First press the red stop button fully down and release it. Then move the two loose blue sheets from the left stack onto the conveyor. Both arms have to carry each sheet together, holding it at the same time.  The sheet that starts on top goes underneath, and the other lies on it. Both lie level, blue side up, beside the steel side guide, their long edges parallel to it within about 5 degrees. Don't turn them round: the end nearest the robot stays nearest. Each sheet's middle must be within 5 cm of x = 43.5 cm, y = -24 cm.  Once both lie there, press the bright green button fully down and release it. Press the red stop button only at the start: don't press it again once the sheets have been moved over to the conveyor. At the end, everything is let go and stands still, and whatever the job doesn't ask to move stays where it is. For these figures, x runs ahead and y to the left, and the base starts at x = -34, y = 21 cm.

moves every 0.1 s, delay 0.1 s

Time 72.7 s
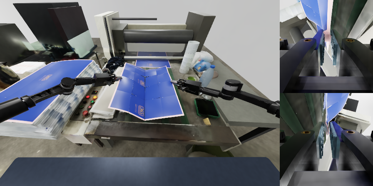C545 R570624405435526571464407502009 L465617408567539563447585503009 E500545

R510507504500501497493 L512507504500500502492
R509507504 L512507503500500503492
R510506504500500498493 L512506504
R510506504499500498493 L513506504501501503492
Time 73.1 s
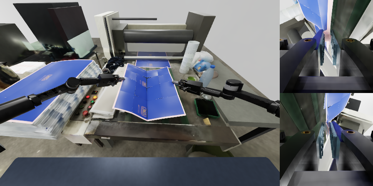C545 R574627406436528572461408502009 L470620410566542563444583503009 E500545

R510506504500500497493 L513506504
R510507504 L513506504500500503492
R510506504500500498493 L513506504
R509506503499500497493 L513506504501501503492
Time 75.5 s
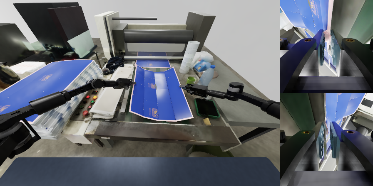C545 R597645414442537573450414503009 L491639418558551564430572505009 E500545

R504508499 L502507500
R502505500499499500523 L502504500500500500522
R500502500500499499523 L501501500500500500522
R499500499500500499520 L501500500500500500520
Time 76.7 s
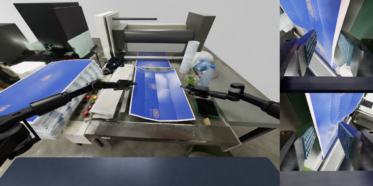C545 R599647413441537572450414504035 L491641417558552563431572505035 E500545

R509495498 L492493499
R505497499 L496496499
R504494500500500500508 L497494500500500500522
R505489499500500500508 L496490500500500500521
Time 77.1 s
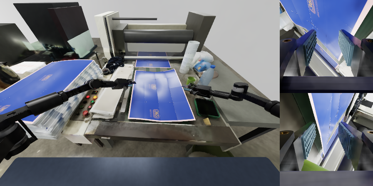C545 R602645412441537572450414504036 L489638416558552563431572505038 E500545

R506486499500500500506 L494487500500500500516
R506486499 L495487499
R504487500 L497488500500500500512
R502487500 L499490500500500500512
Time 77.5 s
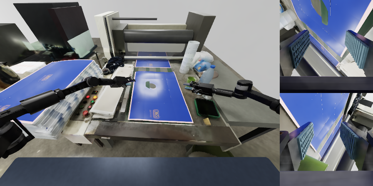C545 R604640412441537572450413504041 L487633416558552563431572505057 E500545

R500492500 L500494500500500500509
R500498500
hold
hold
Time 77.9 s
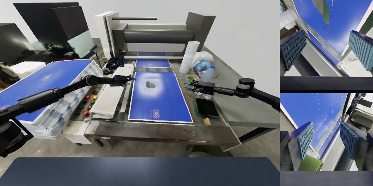C545 R604637412441537571450413504041 L487631416558552563431572505066 E500545

hold
L485494508500499501500
L446478526501495502500
L398452544503491503500
L359424550505488502500
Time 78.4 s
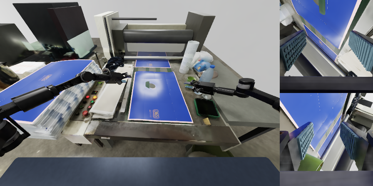C544 R599635414441537572450413504041 L467622426555552565429570503066 E500545

L409447529504492500500
L401435520505492498500
L364400512509492496500
L399424508508493495500
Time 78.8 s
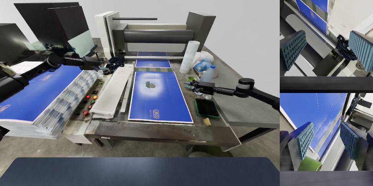C544 R599635414441537572450413504041 L420592439547547575429570501066 E500545

L412428493508495495500
L394406481513495494500
L424433487510495495500
L448452484507497496500
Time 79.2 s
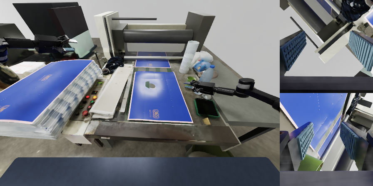C544 R598635414441537571450413504041 L377557437542530585434575506066 E500545

L458459484506499497500
L474476491504499498500
L495496498
hold
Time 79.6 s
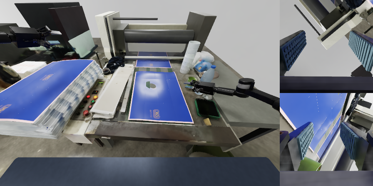C545 R603637412440537571450413504041 L369547429542523588436577510066 E500545

hold
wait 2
R495500500
R479501501
R458502500
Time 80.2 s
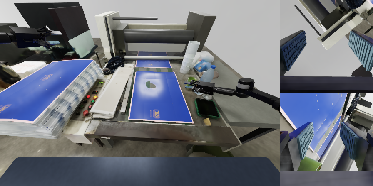C544 R597635415441537572450413504041 L364544432542523588436576510066 E500545

R438500498500499501500
R421496494500498502500
R408489488501498503500
R400480480503498505500
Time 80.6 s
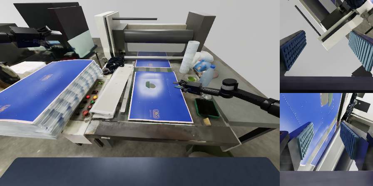C544 R569633413440536571452412504041 L364544432542523588436576510066 E500545

R396469470504497507500
R397459461505497509500
R403449454506498511500
R412442447506498513500
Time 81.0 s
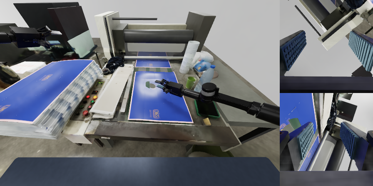C544 R527618400434524571463407497041 L364544432542523588436576510066 E500545

R424440444506497513500
R438442445505497513500
R454449451504497513500
R469460461503498510500
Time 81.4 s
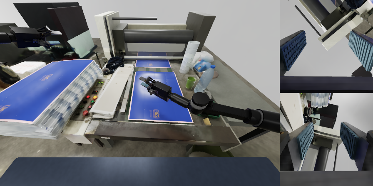C544 R497594378429505570482402489041 L364544432542523588436576510066 E500545

R483476477502499505500
R494491491
R499498498
hold
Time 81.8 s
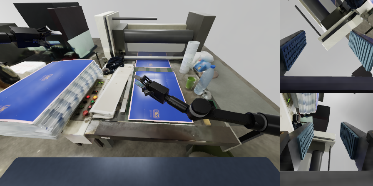C544 R491586369427498569489402486041 L364544432542523588436576510066 E500545

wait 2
B500505500
B500510499
B501515499
B501518499
B501519499
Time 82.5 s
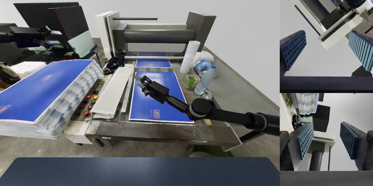C545 R496588366427498569489402486041 L369547429542523588436576510066 E500545

B501519499
B501519499
B501519499
B502519499
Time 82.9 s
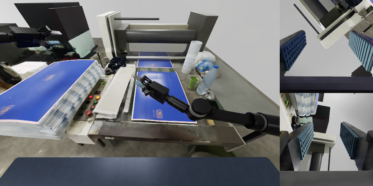C544 R491586368427498569489402486041 L364545430542523588436576510066 E500545

B502519498
B502519498
B502519498
B502519498
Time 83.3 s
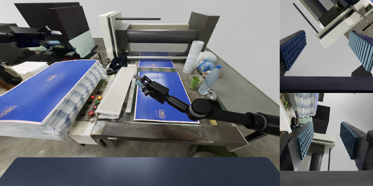C546 R492588368426498568490402486041 L365547429541523588436576509066 E500545

B502519499
B502519499
B502519499
B502519499
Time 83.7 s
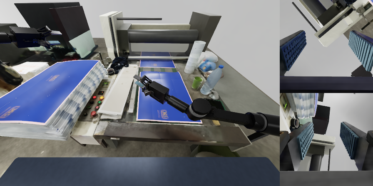C546 R492595365426498568490402486041 L365554426541523588436576509066 E500545

B502519498
B502519498
B502519498
B502519498
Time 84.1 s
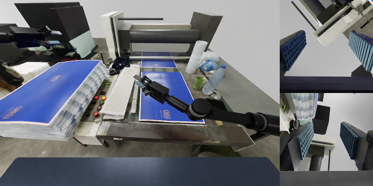C545 R493586367428498569489402486041 L367545430542523588436576510066 E500545

B502518499
B502518499
B502518499
B502519499
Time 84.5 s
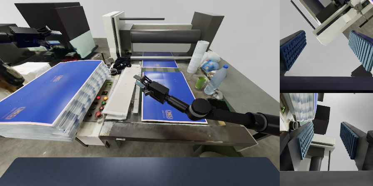C544 R491589371427498569489402486041 L364548433542523588436576510066 E500545

B502519498
B502519498
B502519498
B502519499
